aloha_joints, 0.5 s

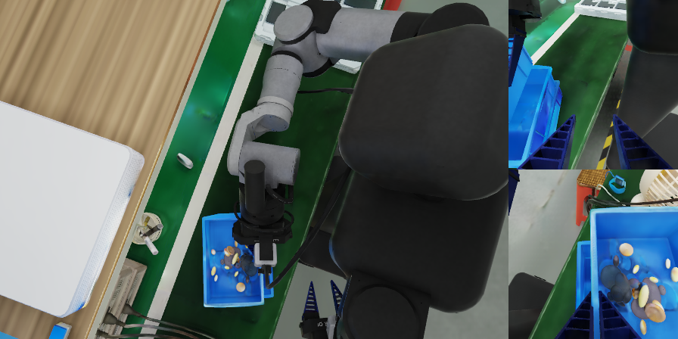R joints -66 -18 66 -110 -68 62 -107, 166 205 193, -25 66 -71, 93 38 2, 7. L joints 94 102 -4 -130 28 -48 119, 16 214 201, 36 -79 -49, -92 -39 -5, 44. Camera 204 133 1077, 5 -13 -99, -94 -34 0
[1.644, 1.778, -0.074, -2.266, 0.490, -0.836, 2.079, 0.42, -1.144, -0.319, 1.144, -1.912, -1.192, 1.078, -1.867, 0.07]

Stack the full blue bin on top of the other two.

[1.644, 1.778, -0.074, -2.266, 0.490, -0.836, 2.079, 0.42, -1.119, -0.330, 1.178, -1.981, -1.129, 1.074, -1.805, 0.00]
